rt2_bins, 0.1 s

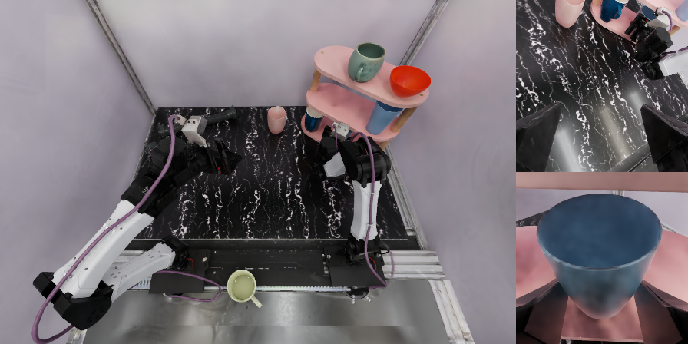R 491 -345 74, 77 -64 -2, -64 -77 3, 68. L 246 115 311, 76 -57 -29, -44 -80 41, 87. Camera -136 21 855, 51 0 -86, -2 -100 -2

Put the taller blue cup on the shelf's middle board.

0 128 128 129 128 128 128 117 128 128 128 128 128 128 0
